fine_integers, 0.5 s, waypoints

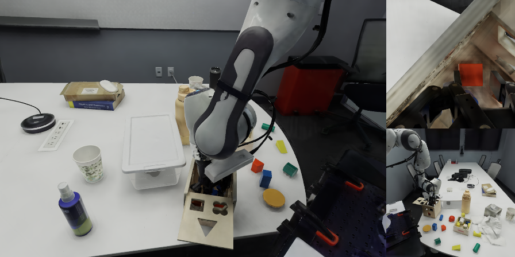R 401 152 51, -34 4 -94, 18 98 -2, 42. Camera 180 496 611, 57 -59 -58, -70 -72 4
40099,15226,5146,-2564,-27768,-120,4230

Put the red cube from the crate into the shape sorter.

39811,15041,7914,-2571,-27768,-136,4181
